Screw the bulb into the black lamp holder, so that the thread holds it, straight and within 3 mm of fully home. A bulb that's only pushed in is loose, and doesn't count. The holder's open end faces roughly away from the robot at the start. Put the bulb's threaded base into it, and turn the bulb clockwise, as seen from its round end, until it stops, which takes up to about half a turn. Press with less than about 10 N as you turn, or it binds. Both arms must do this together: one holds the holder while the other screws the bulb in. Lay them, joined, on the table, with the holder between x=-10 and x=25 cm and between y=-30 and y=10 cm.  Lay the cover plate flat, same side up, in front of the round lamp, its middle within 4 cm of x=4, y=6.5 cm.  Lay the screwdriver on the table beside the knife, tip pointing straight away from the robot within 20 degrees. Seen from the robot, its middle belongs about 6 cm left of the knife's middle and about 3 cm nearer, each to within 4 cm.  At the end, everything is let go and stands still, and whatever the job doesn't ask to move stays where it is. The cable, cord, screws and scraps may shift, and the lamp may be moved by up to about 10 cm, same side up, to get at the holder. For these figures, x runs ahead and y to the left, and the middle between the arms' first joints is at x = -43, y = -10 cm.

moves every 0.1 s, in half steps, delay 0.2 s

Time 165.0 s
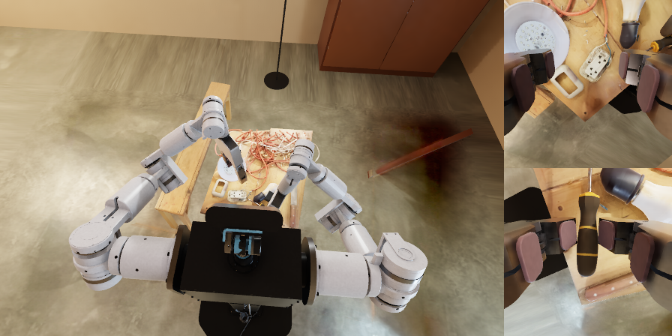C560 R519803368485598509550499586026e595749352 L482778405513599499555492417101e408719382

hold
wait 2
R503500500500506500500
R505500503500512500500
R511502507500520500500
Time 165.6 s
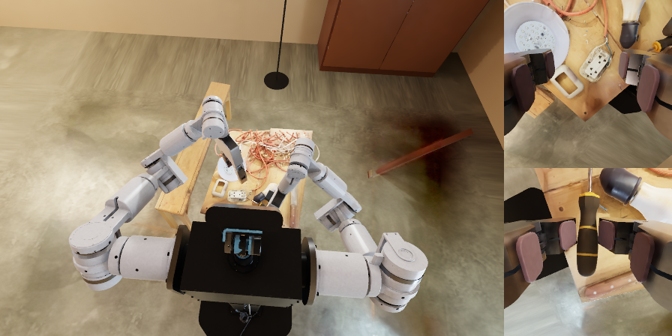C560 R519802368485598509551500586026e595748352 L482778405513599499555492417101e408719382

R518502509500530500500
R519504510500534500500
R519504510500536500500
R520504509500536500500
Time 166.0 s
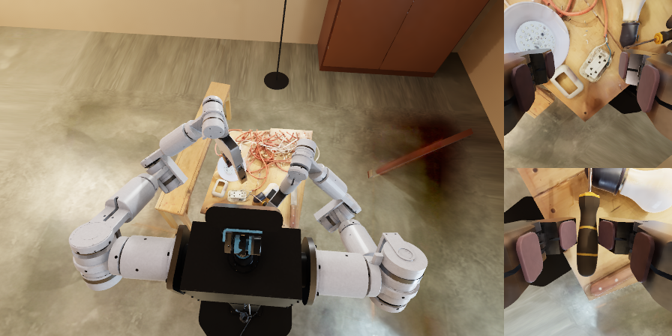C560 R522802370487598512566500575026e594749352 L482778405513599499555492417101e408719382

R518504509500536500500
R518502509500536500500
R519502510500534500500
R519504510500536500500
